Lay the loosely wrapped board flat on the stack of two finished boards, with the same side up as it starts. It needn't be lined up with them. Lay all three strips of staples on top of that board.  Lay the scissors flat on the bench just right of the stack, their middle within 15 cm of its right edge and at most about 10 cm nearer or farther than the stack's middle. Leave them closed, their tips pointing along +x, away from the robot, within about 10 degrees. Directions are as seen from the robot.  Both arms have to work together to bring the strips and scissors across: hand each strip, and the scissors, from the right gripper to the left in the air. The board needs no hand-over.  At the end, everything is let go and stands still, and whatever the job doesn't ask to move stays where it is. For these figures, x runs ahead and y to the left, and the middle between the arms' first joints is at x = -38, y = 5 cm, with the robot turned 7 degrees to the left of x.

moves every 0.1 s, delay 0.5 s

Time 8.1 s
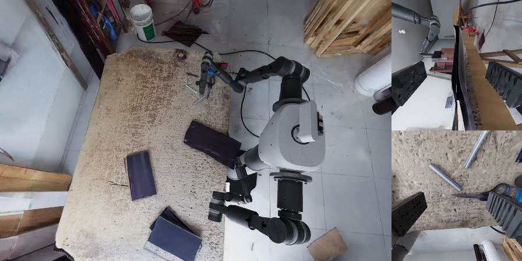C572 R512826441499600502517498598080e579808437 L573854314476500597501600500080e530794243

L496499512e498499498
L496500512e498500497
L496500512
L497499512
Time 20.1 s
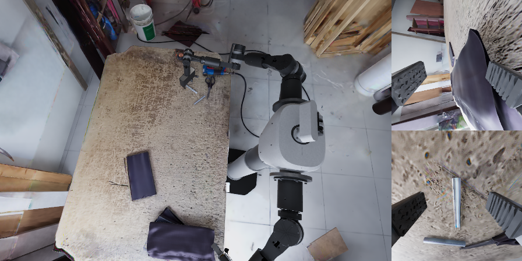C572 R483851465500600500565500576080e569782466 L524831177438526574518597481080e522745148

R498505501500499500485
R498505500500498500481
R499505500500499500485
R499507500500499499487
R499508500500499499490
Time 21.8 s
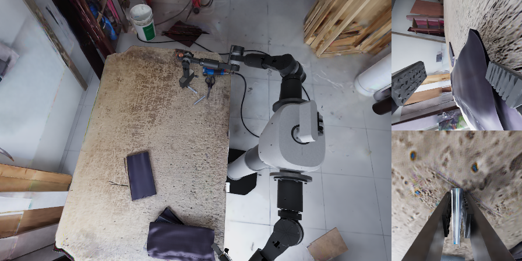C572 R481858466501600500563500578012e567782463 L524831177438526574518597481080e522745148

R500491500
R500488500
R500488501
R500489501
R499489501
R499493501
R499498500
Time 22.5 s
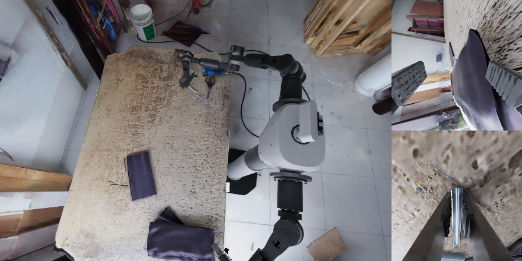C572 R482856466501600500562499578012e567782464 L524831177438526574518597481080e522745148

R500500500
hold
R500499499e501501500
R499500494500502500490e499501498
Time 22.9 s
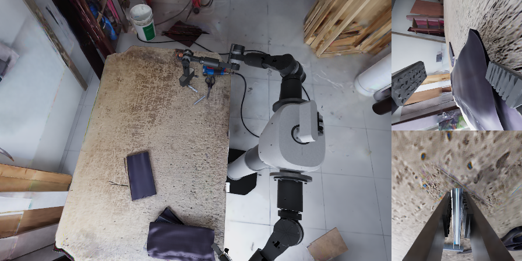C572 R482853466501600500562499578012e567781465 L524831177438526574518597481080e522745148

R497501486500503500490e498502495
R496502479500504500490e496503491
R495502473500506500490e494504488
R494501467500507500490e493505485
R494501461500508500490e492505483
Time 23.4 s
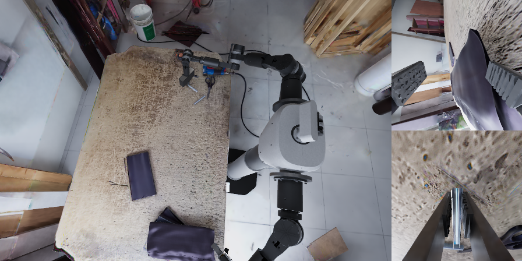C572 R482852466501600500564499577012e567781464 L524831177438526574518597481080e522745148

R494501456500509500490e491505480
R494500452500510500490e490505478
R493499448500511501490e490505476
R494497445500512501490e490505474
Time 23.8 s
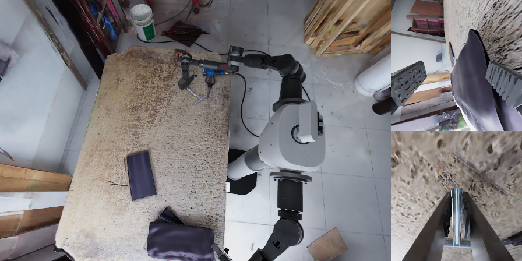C572 R480853455501600500571499570012e565783460 L524831177438526574518597481080e522745148

R495495442499512501490e490505472
R496494440499512502490e490504471
R497493438500513502490e490503470
R499491437500513502490e490502468
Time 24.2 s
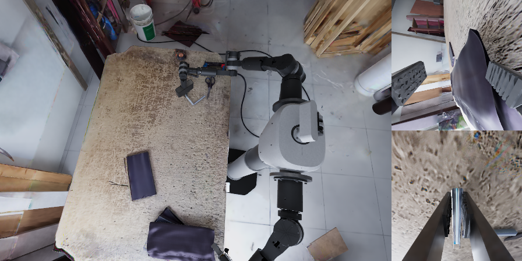C572 R477853436501600501582499557012e561785451 L524831177438526574518597481080e522745148

R500488437499514503490e491502468
R501487437499514503490e492501468
R502486438499513503490e492499468
R504484439498513503490e493499468
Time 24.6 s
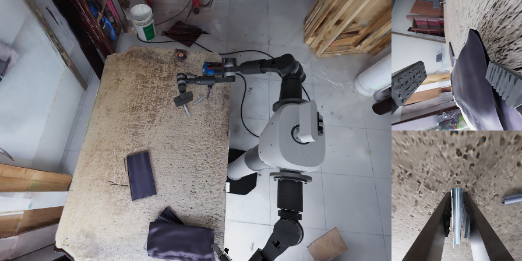C572 R476851412499600501593500537012e557787440 L524831177438526574518597481080e522745148

R505483441498513504490e494499469
R506482444498512504490e495498470
R507482447498512504490e496497471
R508482450498512504490e497497473
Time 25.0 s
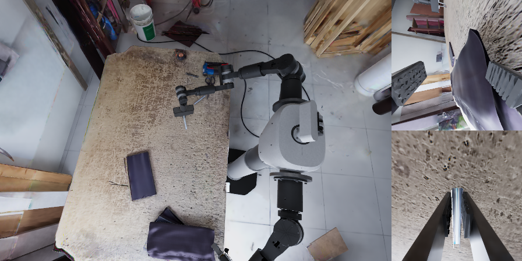C572 R476846386496600501599504515012e553787427 L524831177438526574518597481080e522745148

R509482453497510503490e497497474
R508483458497509503490e498497477
R508484463497509503490e499497480
R508485468497508503490e499497483
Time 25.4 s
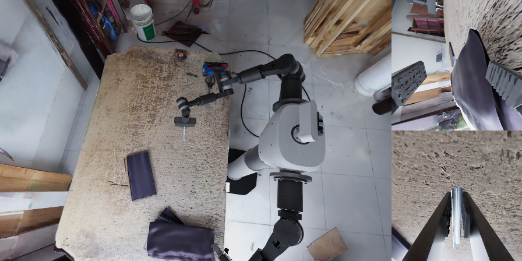C572 R478839363490600500599510492012e551786415 L524831177438526574518597481080e522745148

R507487473498506503490e499497485
R505490479499505502490e500498487
R504492485499504501490e500498490
R503495491e500499496
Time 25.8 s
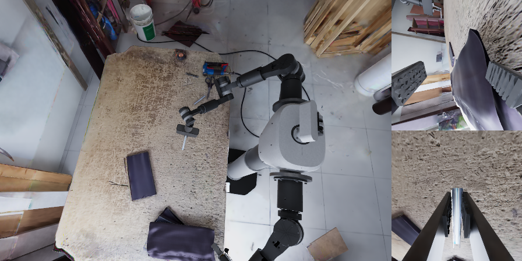C572 R481832346485599499596514476012e550785405 L524831177438526574518597481080e522745148

R501498496e500500499
hold
hold
hold
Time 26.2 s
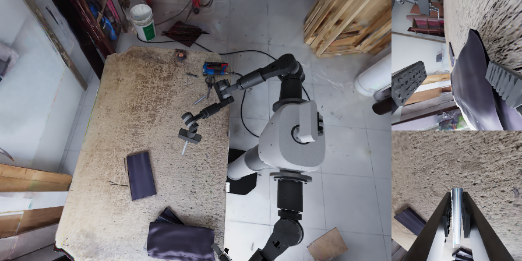C572 R483828337482598498593516467012e550784400 L524831177438526574518597481080e522745148

hold
L501501500e500502501
L503503499499501499500e499503503
L506506497498501497500e497505506
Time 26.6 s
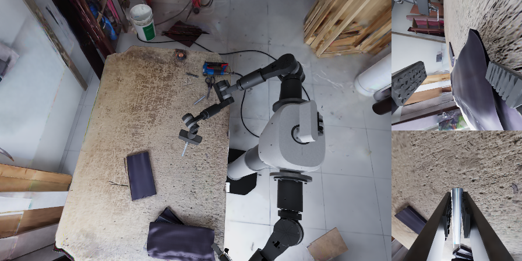C572 R483827336482598498593516467012e550784399 L523830177437526574518597481080e521746149

L508508496497502496500e495507509
L510511495496503495500e494509512
L511512492495503495500e493511514
L513512490493505494500e492513517
L513512488492506493500e490514521
L511511487492506494500e490515523
L509511484491508494500e491516524
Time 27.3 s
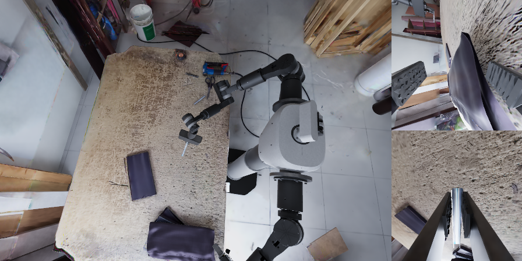C572 R483827336482598498593516467012e550784399 L527834175441533574522594475080e520748152

L506509482490509494500e490516527
L501506481489511495500e490516529
L496503480488512496500e491515531
L489500480487513497500e491515532
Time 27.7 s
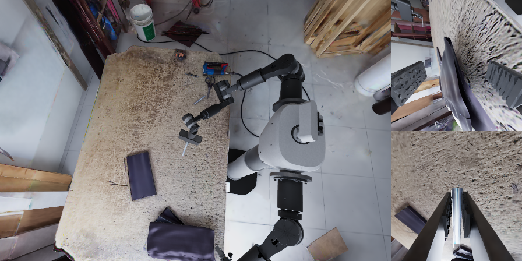C572 R483827336482598498593516467012e550784399 L531839169449546573528589463080e516754160

L482497481487515498500e492514534
L474494486488517500500e493514535
L466491490488519501500e494513536
L459488496488520502500e494512537
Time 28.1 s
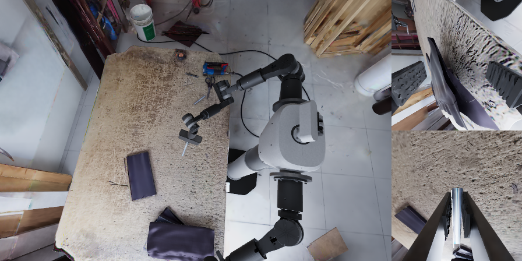C572 R483827336482598498593516467012e550784399 L532841160464562570527579444080e513760171

L451485503489521504500e495510537
L446482512491522505500e496509537
L443480522492523506500e497508538
L441479532492524506500e498506539
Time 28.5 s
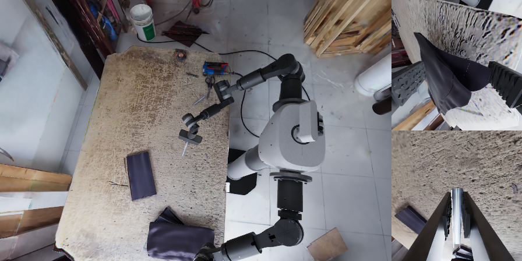C572 R484827336482598498593516467012e550784399 L521838152479575563512566425080e510765185

L441477542493525506500e498505539
L443475551494526507500e499503538
L447475559496526507500e500501537
L451475566497525507500e501500536
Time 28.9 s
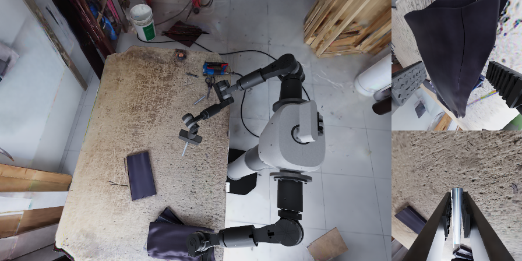C572 R484827336482598498593516467012e550784399 L498830155491583556481553418080e508769201

L457474571497525507500e501499536
L464473575498525506500e502498536
L472474577498524505500e503497534
L479475576498523505500e504496533
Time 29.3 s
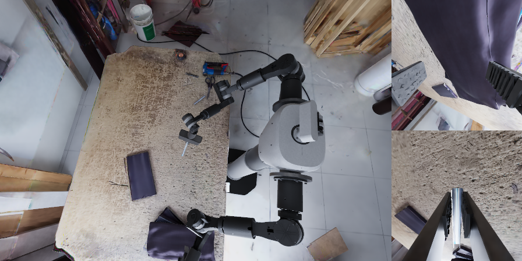C572 R484827336482598498593516467012e550784399 L473819176501587549447542427080e508770216

L485476574499521505500e504496531
L491478570500520504500e504495528
L497480564500519504500e504495526
L500481558499516504500e505495523
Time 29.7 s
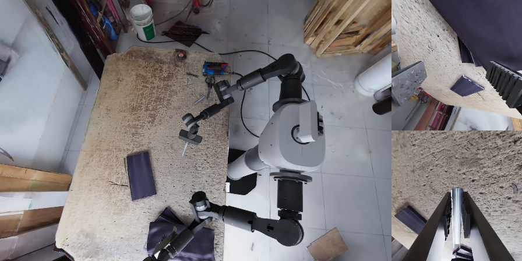C572 R484827336482598498593516467012e550784399 L457808206510589544420534450080e509769230

L503484551499514503500e504496520
L504487542500512502500e504496516
L504489533500510501500e503496513
L504492523500507501500e502497509
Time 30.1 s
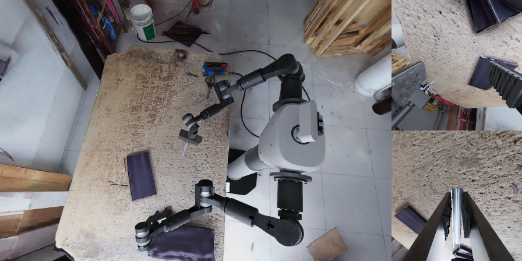C572 R484827336482598498593516467012e550784399 L452798236516590540407527476080e510767242

L503496514500504501500e502499506
L502499506e501500503
hold
hold
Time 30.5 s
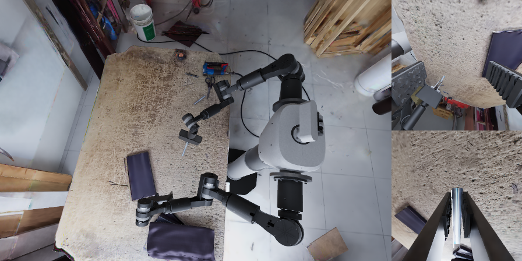C572 R484827336482598498593516467012e550784399 L454792254520591536403524493080e512766249

hold
hold
L499500500e500500499
L495499501498500502500e499502497
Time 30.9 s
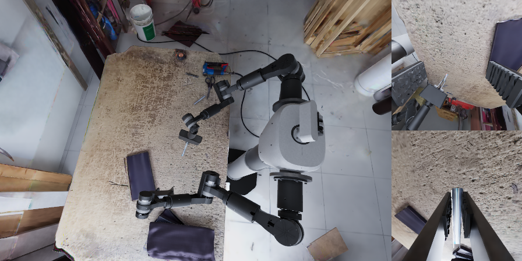C572 R483827336482598498593516467012e550784399 L454791257520591535403523496080e512765251

L489498503495499505500e499504495
L486498505494499507500e499506493
L484496508493500509500e499507491
L482496513493501511500e499509489
L483497519493502512500e499510488
L487499525492503512500e499511487
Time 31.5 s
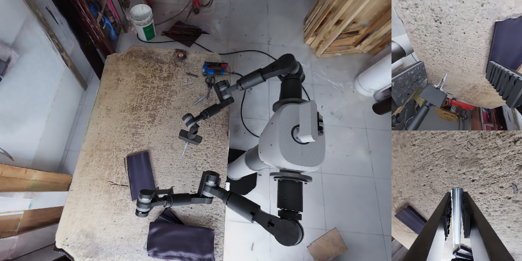C572 R484827336482598498593516467012e550784399 L452790259517593533402519495080e512766250

L492502532492505512500e500511487
L498507539493507511500e500511488
L506513544495508509500e501512488
L515519548495509508500e502512489
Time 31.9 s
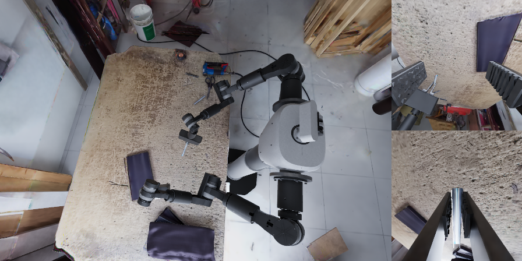C572 R484827336482598498593516467012e550784399 L444788265501597524400502495080e512769246

L523525549496510506500e503512490
L531530547497511504500e503512490
L538534544497510502500e504512491
L543536539497510500500e504511493
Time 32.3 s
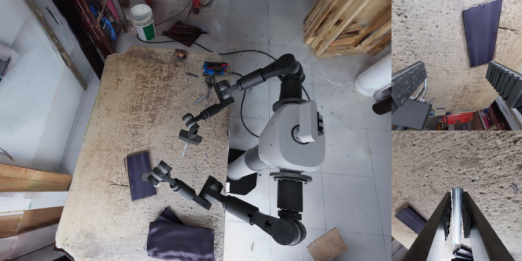C572 R484827336482598498593516467012e550784399 L443789283486598516401485504080e512774241

L544536533498510499500e504510493
L542534526498508499500e504509494
L537529518498507498500e504508495
L528522511498505498500e503506497
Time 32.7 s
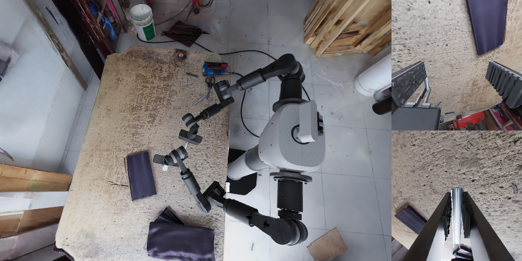C572 R484827336482598498593516467012e550784399 L456801304481597515404479519080e513779237

L516513505e502503498
L506506502e501501498
L501502500
hold
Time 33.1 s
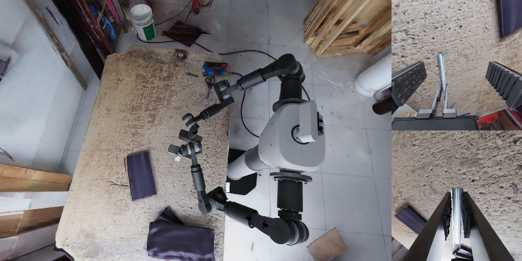C572 R484827336482598498593516467012e550784399 L474814316485598515407481531080e514782235

hold
hold
L500505499500501499490
L499510498500501499490
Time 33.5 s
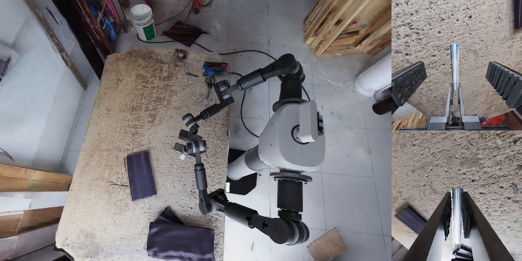C572 R484827336482598498593516467012e550784399 L478817318486598514407482533080e514783235

L499511497500500500486e512515504
L499511497500500500489e515517506
L502513501501500499485
L500512501500500500487
L500507500500500500495
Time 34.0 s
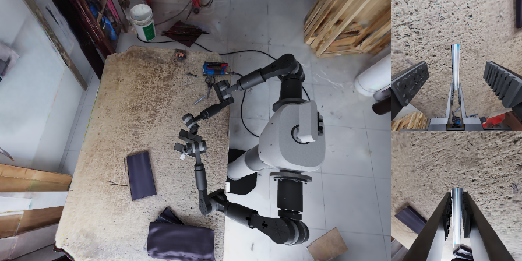C572 R484827336482598498593516467012e550784399 L478819318487598515407482533071e515785235

L500506500500500500487
L499509501500500500487e507507504
L500508501500500500495e507507505
L502504501500500499463
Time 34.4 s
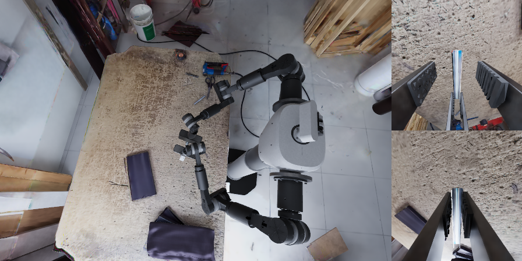C572 R484827336482598498593516467012e550784399 L477824317486598515407482533049e519789235

L500501500500500499463
L500500500500500500481
L500500500500500500488
L500500500500500500488
